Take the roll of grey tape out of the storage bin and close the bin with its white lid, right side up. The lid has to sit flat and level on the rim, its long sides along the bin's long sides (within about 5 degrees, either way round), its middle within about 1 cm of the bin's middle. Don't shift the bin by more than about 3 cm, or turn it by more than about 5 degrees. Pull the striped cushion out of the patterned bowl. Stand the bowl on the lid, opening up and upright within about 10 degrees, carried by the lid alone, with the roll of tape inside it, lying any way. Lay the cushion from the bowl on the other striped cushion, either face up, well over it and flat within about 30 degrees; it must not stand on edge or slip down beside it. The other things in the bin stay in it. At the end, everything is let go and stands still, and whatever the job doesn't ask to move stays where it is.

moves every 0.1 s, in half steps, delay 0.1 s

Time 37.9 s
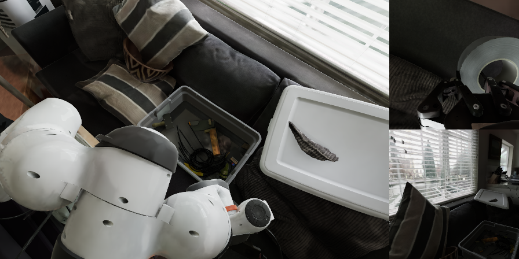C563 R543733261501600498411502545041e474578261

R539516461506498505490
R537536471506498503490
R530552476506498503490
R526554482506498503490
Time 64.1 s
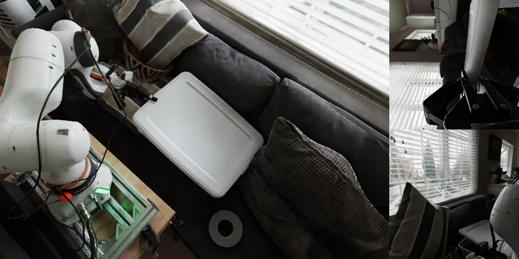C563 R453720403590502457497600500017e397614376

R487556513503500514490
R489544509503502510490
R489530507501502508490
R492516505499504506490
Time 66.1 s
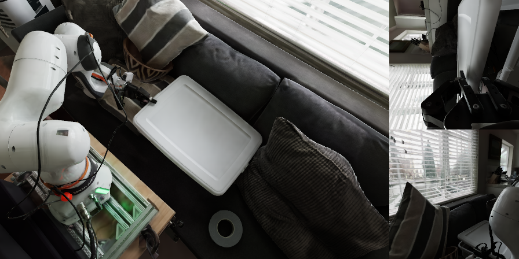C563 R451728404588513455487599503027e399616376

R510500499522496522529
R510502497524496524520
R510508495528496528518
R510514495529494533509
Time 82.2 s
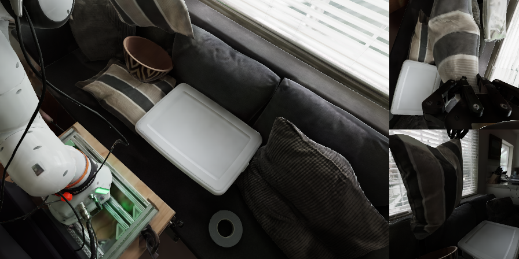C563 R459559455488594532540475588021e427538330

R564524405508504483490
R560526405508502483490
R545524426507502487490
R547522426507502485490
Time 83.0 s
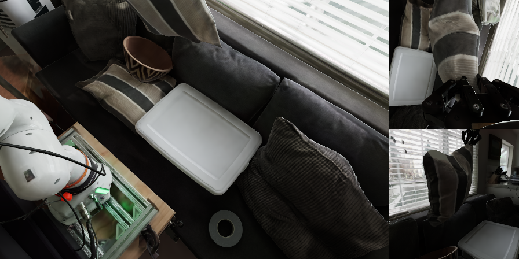C563 R477562434499592540541464584021e414529310

R550516430509500485490
R555516426512500483490
R546514438509500487490
R546514434509500485490
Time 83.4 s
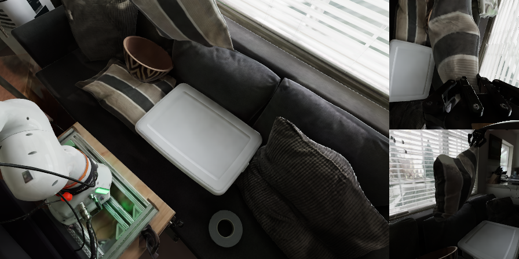C563 R485564425505590544541458581021e409528304

R548514434509500485490
R554514428510500483490
R545512440507500485490
R546512438507500485490
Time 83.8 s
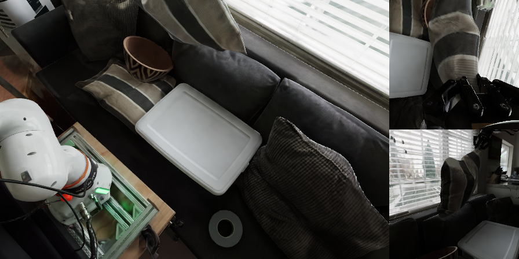C563 R493565416510587548541453578021e404527300

R548512436507500485490
R554512430510500483490
R545510442507500485490
R547510440507500485490
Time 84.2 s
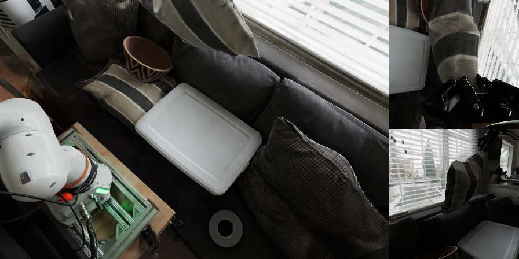C563 R501567406515585551541448575021e401528296

R547508440507500485490
R554508434510500483490
R545508446507500485490
R547510442507500485490
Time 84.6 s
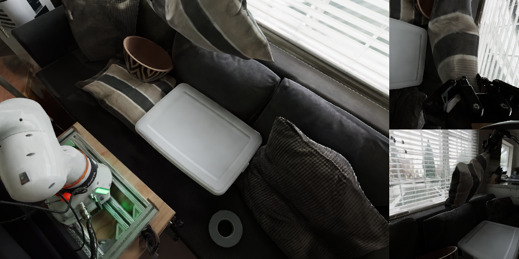C563 R508568398519582554540443572021e399528293

R547512440508500483490
R554514434510500483490
R543510447507498485490
R543516445508500483490
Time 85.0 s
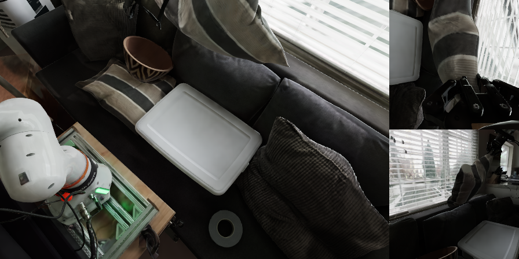C563 R517570388525578558539437567021e398528291

R545522446510500483490
R549528442512502481490
R536524453508500483490
R536528453510500483490
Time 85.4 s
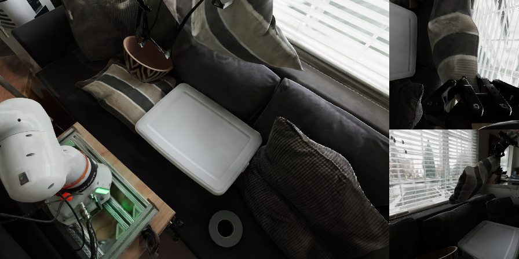C563 R525574379531573561538431562021e398528289

R534532455512500481490
R538538451514500479490
R529532462510500483490
R529536462512500483490
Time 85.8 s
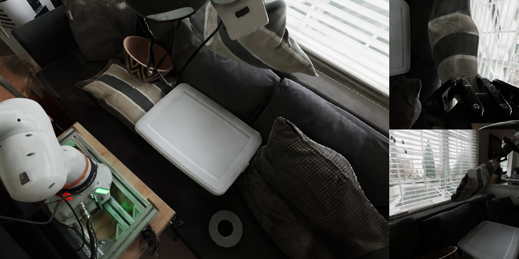C563 R533579370537566565535425556021e398528287

R531536465512500481490
R539542461516500479490
R533534469510500483490
R537538467510500483490
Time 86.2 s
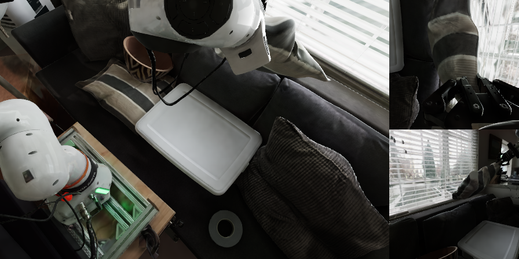C563 R538586362543558570532418548021e400528284

R543540468510502481490
R547544462512502479490
R541536471508500483490
R543538468508500483490
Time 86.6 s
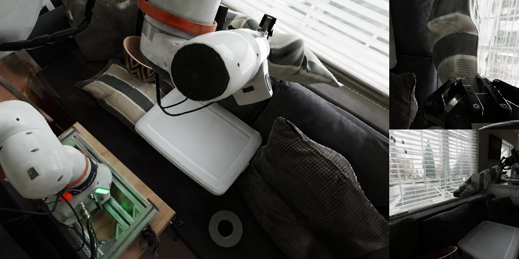C563 R544593354549549572529413539021e405528283

R545536468510500483490
R549538466512500481490
R540528477510496483490
R546528476510496481490
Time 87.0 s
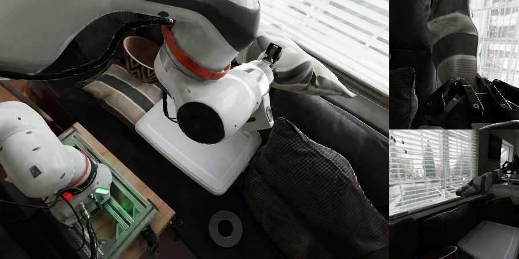C563 R550600346555541573526409532021e410528284

R550528474512496481490
R559532469514498479490
R550526476510498483490
R553530470510498481490
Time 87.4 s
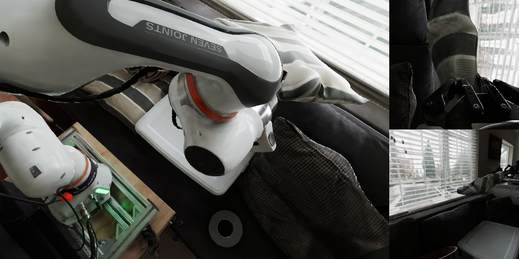C563 R556607339559532574521405524021e416528287

R555532469512498481490
R560538461514500479490
R551532468510500483490
R553538466510500483490
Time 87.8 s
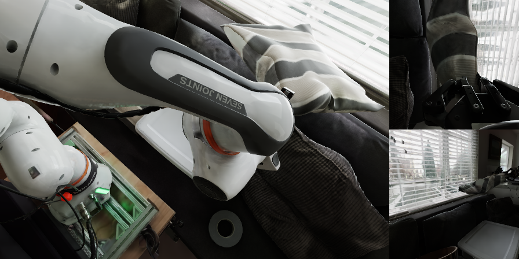C563 R562612332563522574516402516022e425530293

R555540467512498483490
R557544463514498481490
R549538470510498483490
R549544468511498485490
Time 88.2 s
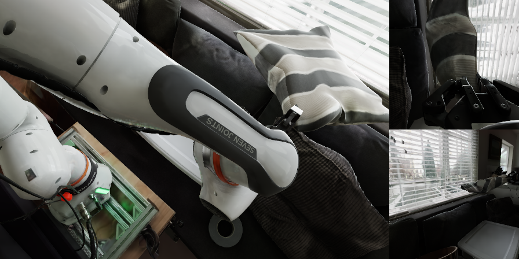C563 R569618324567512573510401508022e436533299

R551546468514498483490
R553550462516498481490
R544544474511496485490
R542554476513496485490
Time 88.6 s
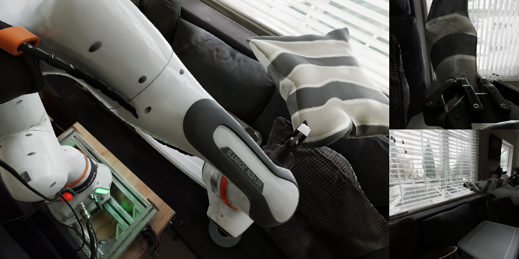C563 R576624316570503571503400501022e449540305

R542560480515496485490
R544566478519496484490
R533554487515494487490
R529564490515494487490
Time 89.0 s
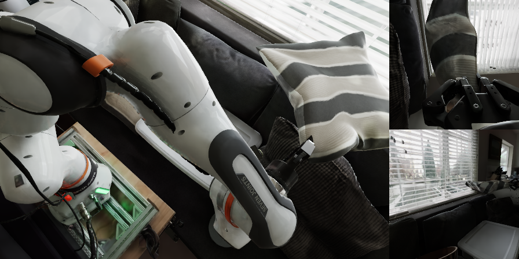C563 R582633309572494569498400494022e461550306

R525568494517494487490
R525576494519494486490
R518560500515494487490
R514568501517492487490
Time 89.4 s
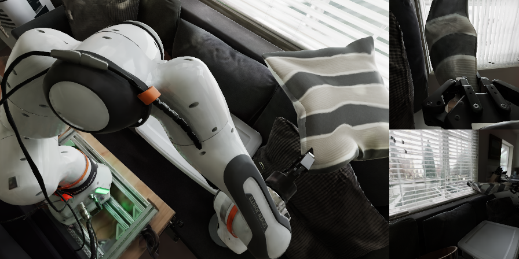C563 R586642305573486567493401487022e471560305

R512574505519492488490
R512582505521492486490
R507570507519492488490
R505576506519492488490
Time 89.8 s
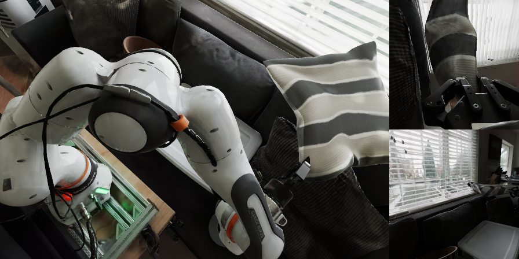C563 R588653303572480566490402481022e479572302

R506578505521492486490
R508584505523492484490
R505570506519494486490
R504570504519494486490
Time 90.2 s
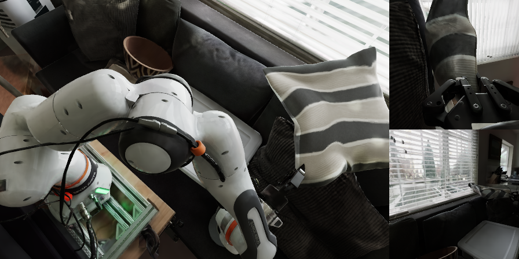C563 R590665301571472565486404474022e484585298

R503566506517494487490
R503566506517494489490
R503564508515494491490e510588453
R503560508513494493490e506578454
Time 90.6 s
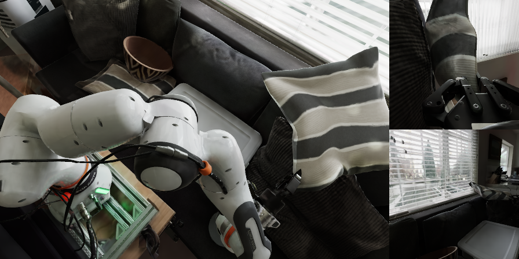C563 R590671300569465563482407468022e487596294

R501554510510496495490
R499548514508494495490
R494544518506494497490
R492542519506494497490
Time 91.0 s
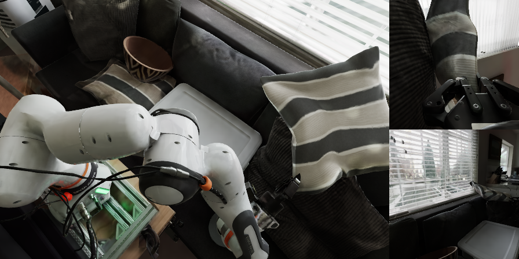C563 R592677298569460561480409463022e488604290

R492542519506494497490
R492544519506494497490
R490540521504494498490
R490536521504494498490e498536480
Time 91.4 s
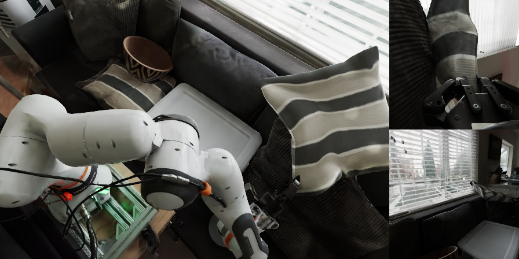C563 R592679298568458560478410462022e488608288

R490532523504494500490e498528482
R488530523502494500490
R488526525502494500490
R488524525500494500490
